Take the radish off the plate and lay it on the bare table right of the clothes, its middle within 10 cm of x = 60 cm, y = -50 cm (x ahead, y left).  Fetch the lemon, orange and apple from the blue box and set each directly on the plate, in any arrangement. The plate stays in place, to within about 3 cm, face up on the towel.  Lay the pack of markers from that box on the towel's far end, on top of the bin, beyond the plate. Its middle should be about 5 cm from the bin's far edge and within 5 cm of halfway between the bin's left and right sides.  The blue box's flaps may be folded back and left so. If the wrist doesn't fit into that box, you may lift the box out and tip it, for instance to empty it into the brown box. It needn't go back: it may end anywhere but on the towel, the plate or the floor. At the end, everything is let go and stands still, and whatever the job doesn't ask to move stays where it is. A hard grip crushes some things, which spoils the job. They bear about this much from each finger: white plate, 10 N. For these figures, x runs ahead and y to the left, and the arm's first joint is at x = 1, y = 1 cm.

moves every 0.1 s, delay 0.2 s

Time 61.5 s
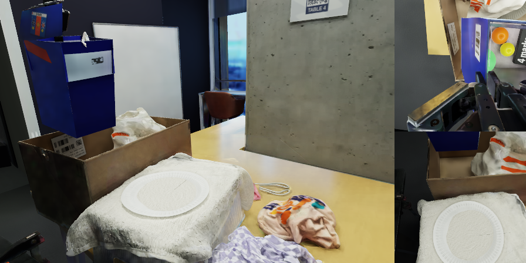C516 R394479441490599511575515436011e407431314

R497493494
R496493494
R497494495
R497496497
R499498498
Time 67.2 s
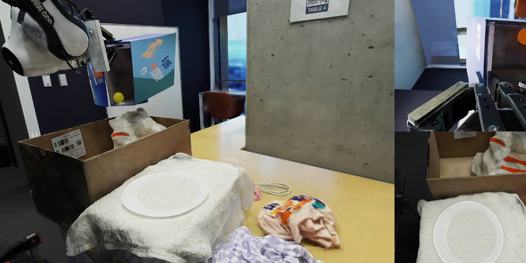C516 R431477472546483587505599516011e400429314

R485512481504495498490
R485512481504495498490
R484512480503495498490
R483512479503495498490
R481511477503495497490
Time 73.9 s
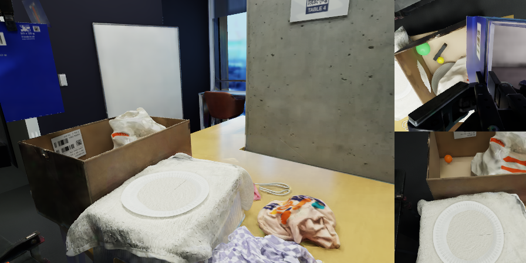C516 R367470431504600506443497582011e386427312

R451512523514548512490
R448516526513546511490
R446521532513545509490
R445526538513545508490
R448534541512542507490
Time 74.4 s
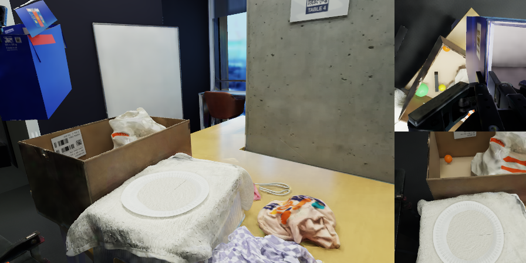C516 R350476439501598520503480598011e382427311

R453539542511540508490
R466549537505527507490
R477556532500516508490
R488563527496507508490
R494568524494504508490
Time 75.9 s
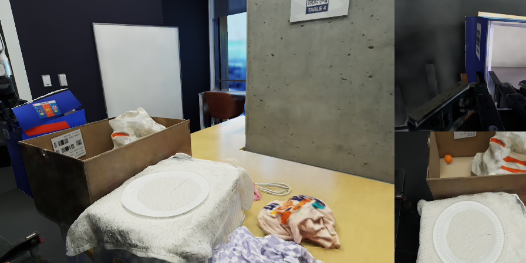C516 R334547451501600503556497583011e372456337

R490512510497499505490
R489510509497499504490
R489507509498498504490
R489504508499498505490
R490501508500498505490
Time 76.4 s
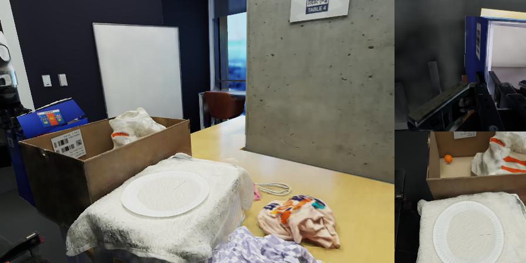C516 R335554452502600498557501582011e371464341

R491498508500499505490
R492497507500499505490
R492497506500499505490
R492498506500499505490
R493498505500499504490
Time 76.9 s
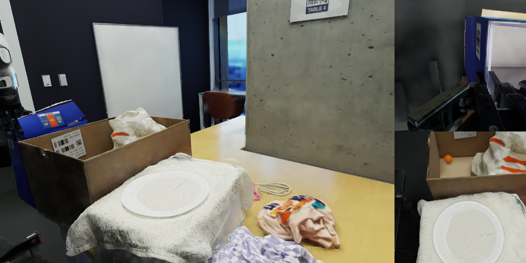C516 R334556453502600497556501583011e370467342

R496499504
R498500502
hold
hold
hold
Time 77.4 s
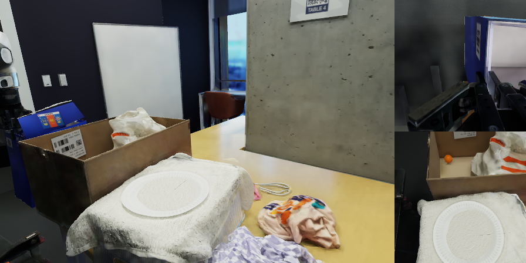C516 R332555454498600498555503583011e370469342

hold
hold
R500499499500500500539
R501499499500500500539
R501499499500500500538
R501500498499500500528
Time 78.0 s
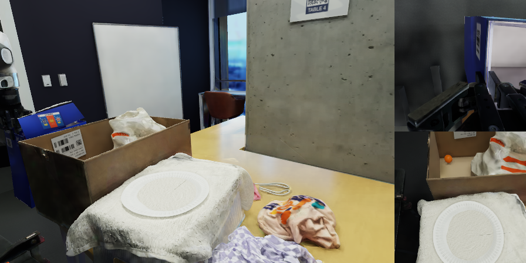C516 R332555454498600498555503583017e370469343

R500501497499500500519
R500501497499500500509
hold
hold
hold
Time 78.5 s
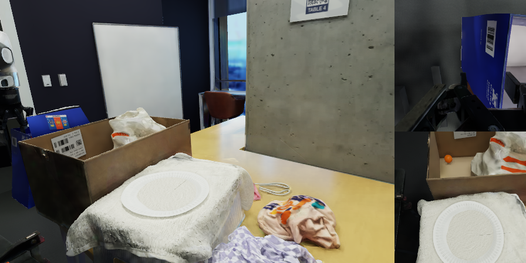C516 R332555454497600497555504583050e370469342

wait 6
R500492500
R500484500
R501467500500500499539
R501451500501500500539
R501435496508491497535
R501426491515481494526
R511431483518473492516
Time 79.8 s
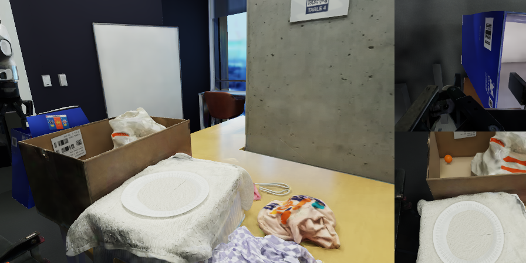C516 R332547454498600498555503584068e371465341

R521440474519469490506
R543465466511464493500
R561487461503460496500
R577506462498458499500
R582515466496457501500
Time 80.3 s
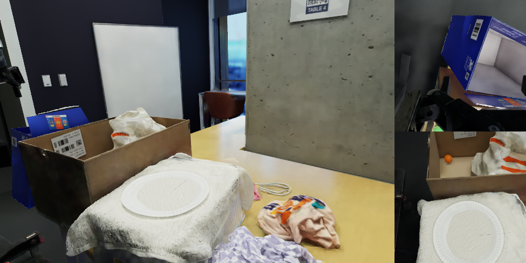C516 R337524451501599515522485597089e375444329

R580518468495456502500
R576517469495456502500
R572515471495456503500
R570514471494456502500
R567512472494458502500
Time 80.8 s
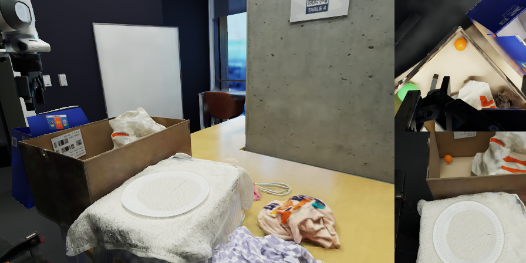C516 R369529440495600505467494594089e390434321

R563510474494460502500
R552508479495466502500
R543506483496471502500
R529505489497479501500
R519504494498484500500
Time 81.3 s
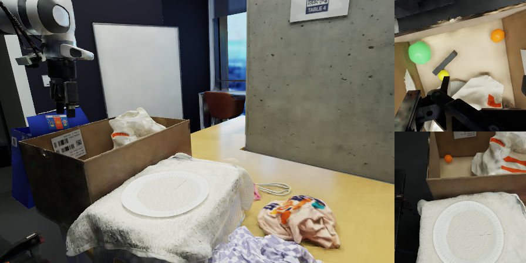C516 R396535430492599492425499566089e400434319

R510503499499490499500
R505502502500495498500
R503502504501497498500
R504501504
R505502504
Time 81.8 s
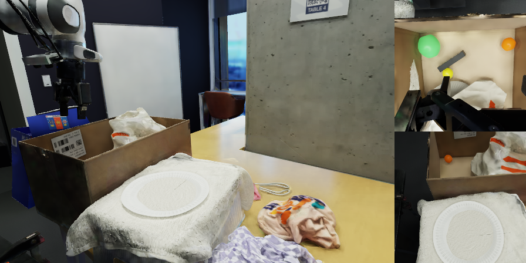C516 R401536426492599489416499554089e402434319

R506502504
R505502504
R503501504
R502501504
R500500504
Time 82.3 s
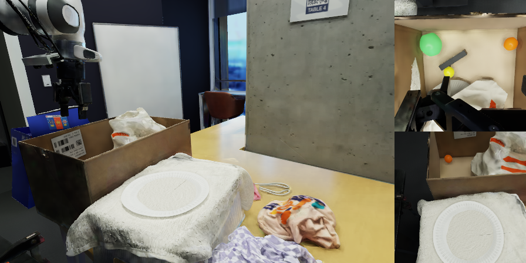C516 R402536426493599489415500553089e402434319

R500500504
R500500504
R500500504
R500500503
hold
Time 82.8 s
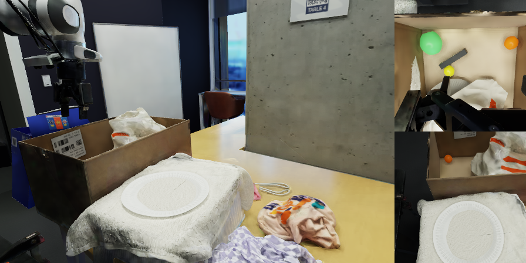C516 R402536427494599489415500552089e402434319

hold
hold
hold
hold
hold
hold
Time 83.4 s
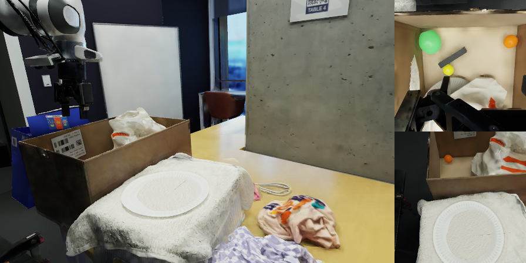C516 R402536428494599490415500552089e403434320

R502512499497504500460
R505523498496508500460
R510545498492516500463
R516563498490521500474
R519574499489524500484
R520579501488526500495
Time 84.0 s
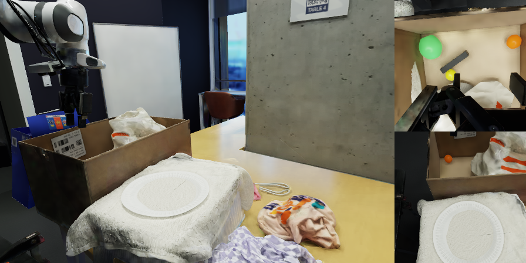C516 R403543427492599486420502560060e404438323

R518579503488527499500
R515577505489527499500
R511569506490525500500
R508562506491523500500
R504550507494516500500
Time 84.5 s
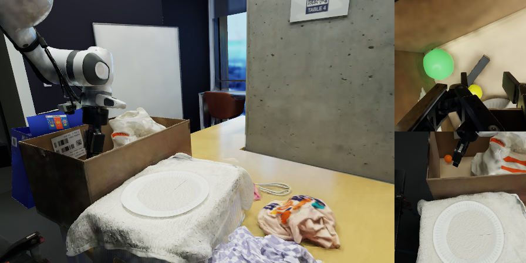C516 R412573424487596474442514581049e410454334

R501541507496510500500
R498527506498505500500
R496517506499503500500
R497507506
R497501505
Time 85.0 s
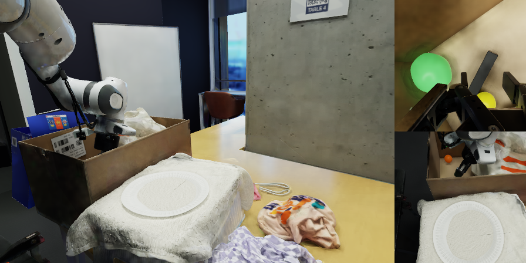C516 R414592424482594470455519587049e412468341

R498498504
R498497502
R498498501
R497498500
R497498500
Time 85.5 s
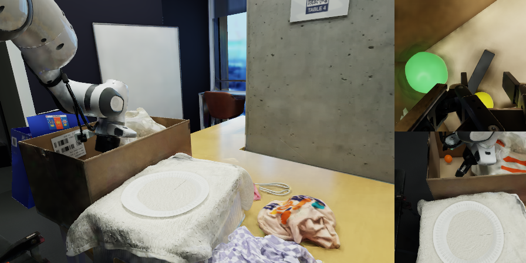C516 R414593426482594471455518588049e412470342

R498498499
R499498499
R501498498
R501498498
R501498498
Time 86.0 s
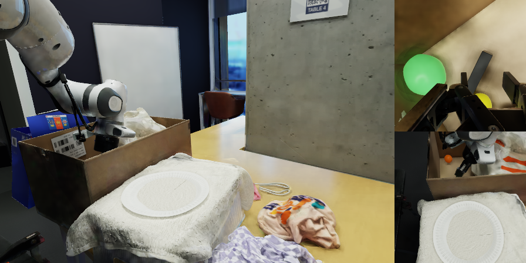C516 R413593426482594471457519588049e411471342

R500498498
R500498498
R500498498
R500505498
R499511497
R499524496
R499537495
R499544495
R499547498
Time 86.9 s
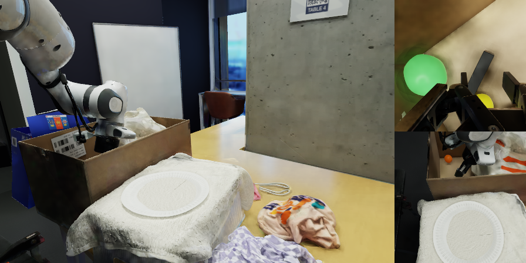C516 R413595425482594470457520588049e411472343

R499541500
R499535502
R499527504503499499500
R499522505503499499500
R500518506503498499500
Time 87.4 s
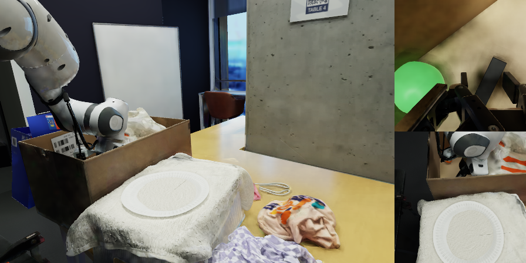C516 R412608421480593468457521588049e411478344

R500515506503498499500
R501512507503498498500
R501511507503498498500
R502510507503498498500
R502510506503498498500
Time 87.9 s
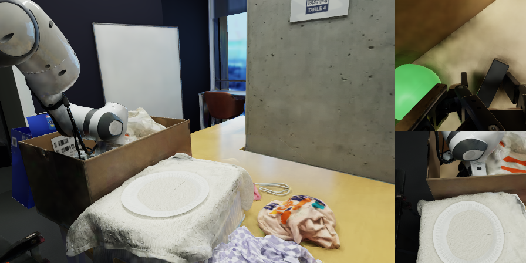C516 R411611421480593469457521588049e411479344

R502510506502499499460
R502509504502499499460
R502507503501499499460
R502504502501499499465
R501502501500499499475
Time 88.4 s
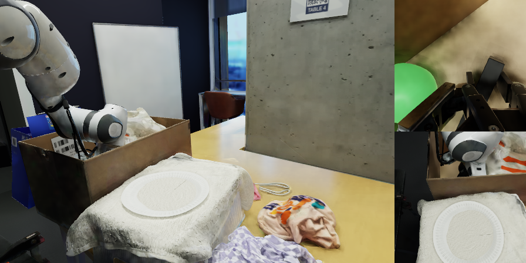C516 R411612422481594470457520588030e411480345

R501501501500499500480
R501501500500500500480
R501501500500500500480
hold
hold
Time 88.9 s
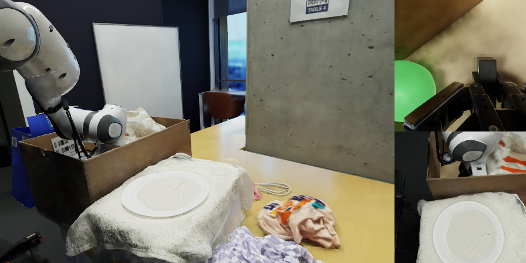C516 R412613423482594471457519588020e411481345

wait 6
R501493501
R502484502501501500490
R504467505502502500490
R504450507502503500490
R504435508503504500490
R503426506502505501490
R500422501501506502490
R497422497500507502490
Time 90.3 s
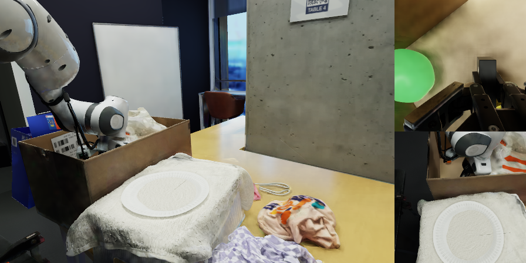C516 R415605428484595475458516589020e411477344

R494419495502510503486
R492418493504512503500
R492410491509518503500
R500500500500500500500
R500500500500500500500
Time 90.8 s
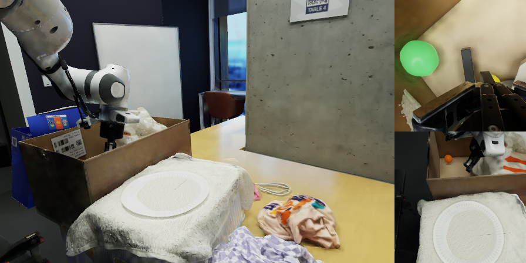C516 R419581434484597483466511593000e411465340

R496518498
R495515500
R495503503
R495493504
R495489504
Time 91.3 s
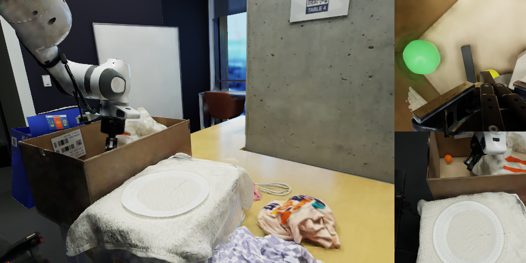C516 R420580434484597484468510594000e412462338

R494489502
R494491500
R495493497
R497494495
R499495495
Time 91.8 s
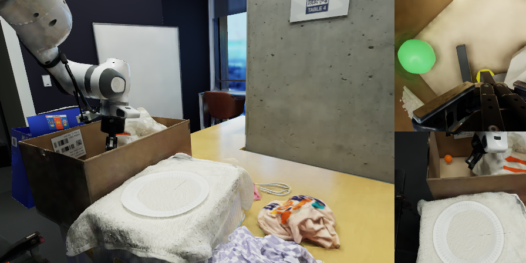C516 R419579436484598485468509594000e412463339

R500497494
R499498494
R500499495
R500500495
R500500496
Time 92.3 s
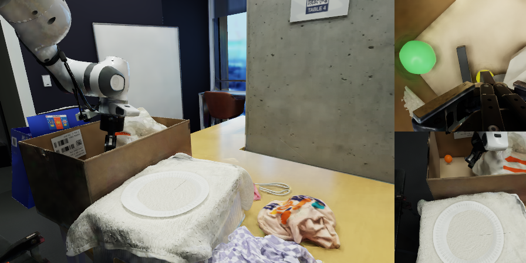C516 R419578436484597485467509594000e412462338

R500500497
hold
hold
hold
hold
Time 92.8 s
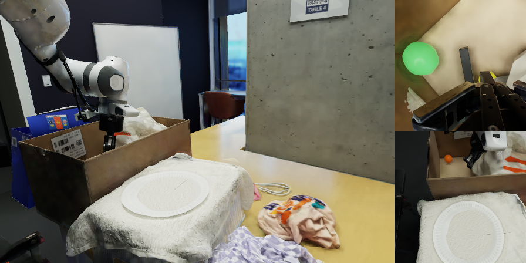C516 R419578435483597484467510594000e412461338

R500501502
R499501502
R499501502
R498509498500497500540
R496517494498494499540
R494529489497490498540
R493539486496486496530
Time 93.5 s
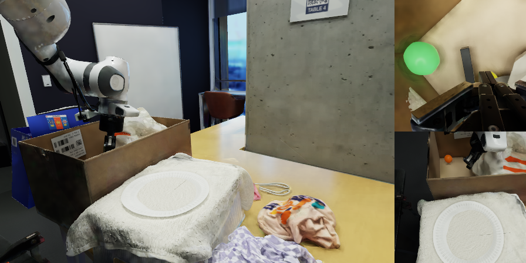C516 R419578434483597483466510594008e412461338

R493542487496486496520
R494540490497487496511
R497531496499490496500
R500523500500492496500
R502514504501495497500
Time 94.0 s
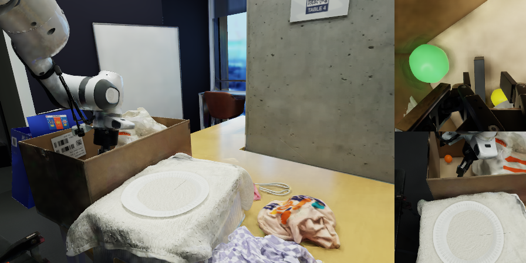C516 R416589426488596475454516587043e411464340

R503509506501497497500
R504507507501498497500
R504507507501498497500
R504507507501498497500
R504507507501498497500
R503507507
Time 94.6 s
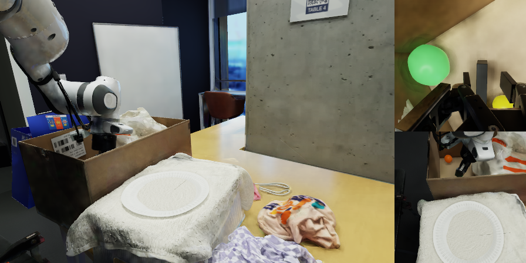C516 R415592425489596474450518585043e410466341

R503506507
R502504506
R502502504
R502501503
hold
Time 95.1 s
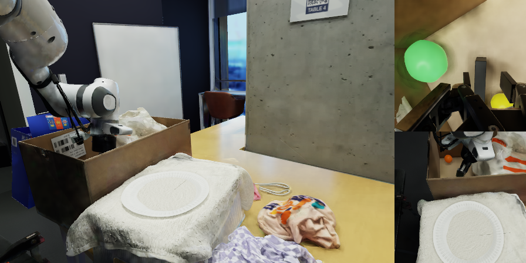C516 R416594427492596475449518584043e409467341

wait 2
R499499498
R499499498
R499499498
R499499498
R499499498
R499499498
R500505497
R500512496
R501524495
R502535494
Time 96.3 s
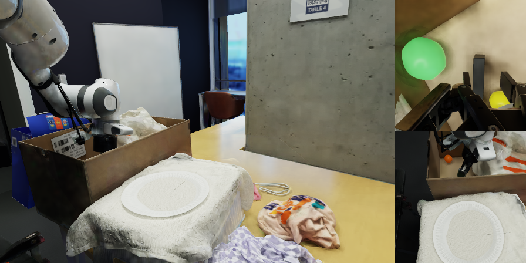C516 R416594427492597475449518584043e409468342

R503539496501501500500
R504540497
R503533499
R502527500
R502520502
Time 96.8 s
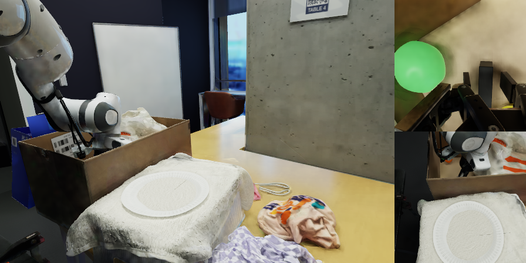C516 R416606424492596473450519584043e410473343

R502515503
R502511504
R503508504
R503505505
R503504505
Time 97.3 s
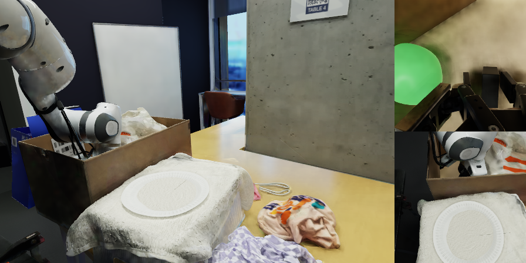C516 R416612422492596473450519584043e410477344

R503503505
R503503505
R503503505502501499460
R502503504501501499460
R501502502500501500460
R500501501500501500471
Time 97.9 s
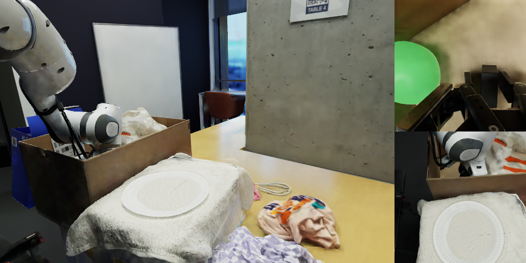C516 R416613423492596474450518584035e410478344

R500500501500501500480
R500500500500501500480
R500500500500501500480
hold
hold
